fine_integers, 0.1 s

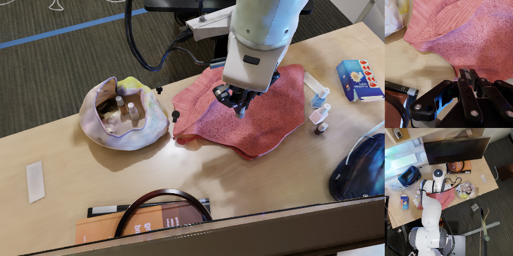R 676 -26 154, -1 3 -100, -43 90 3, 14. Camera 965 -126 607, -45 0 -89, -2 100 1
67616,-2584,15361,6864,-30608,-452,1437

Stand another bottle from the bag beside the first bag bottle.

68424,539,14487,6762,-30620,-45,5
